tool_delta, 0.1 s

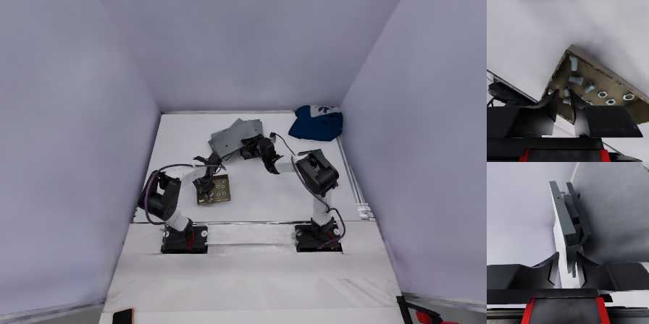R 10 858 612, -42 32 85, 38 91 -15, 37. L -199 940 361, -33 94 6, 75 22 62, 26. Camera 969, 0 87 50, 100 0 0

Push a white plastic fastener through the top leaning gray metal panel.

R500500500500500500499 L501503504499499499499
